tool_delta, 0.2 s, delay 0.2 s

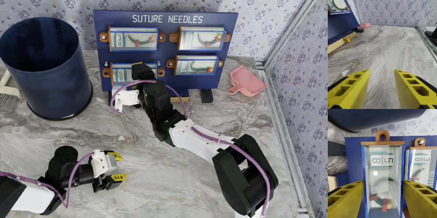R -19 667 514, -40 25 88, -3 -97 26, 70. L -48 785 252, 89 33 31, 33 0 -94, 48. Camera 841, 9 85 51, 99 -11 0

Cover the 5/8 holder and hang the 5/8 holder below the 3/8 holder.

R491508520498502500486 L500500500500500500499
